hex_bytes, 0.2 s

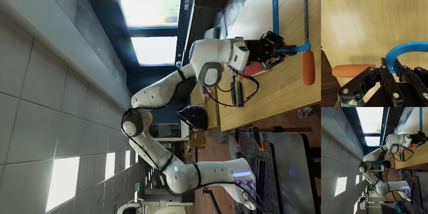R 486 435 -341, -3 100 4, -24 4 -97, 20. Camera 516, 96 -4 -28, 4 100 0

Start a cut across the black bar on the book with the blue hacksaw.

7EA7F58CF8056D0808FEA
